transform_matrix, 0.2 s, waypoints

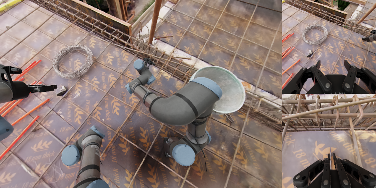R 680 -149 25, 33 -22 -92, -56 -83 0, 15. L 376 397 426, 48 -1 -88, -3 -100 0, 87. Camera 178 -109 886, 30 2 -95, -1 -100 -3
right matrix: 0.762 -0.556 0.331 0.680 -0.509 -0.831 -0.224 -0.149 0.400 0.003 -0.917 0.025; gripper: 0.015
left matrix: 0.876 -0.034 0.481 0.376 -0.032 -0.999 -0.013 0.397 0.481 -0.004 -0.877 0.426; gripper: 0.087

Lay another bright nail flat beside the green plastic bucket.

right matrix: 0.769 -0.556 0.314 0.647 -0.515 -0.831 -0.210 -0.162 0.378 0.000 -0.926 0.086
left gripper: 0.088
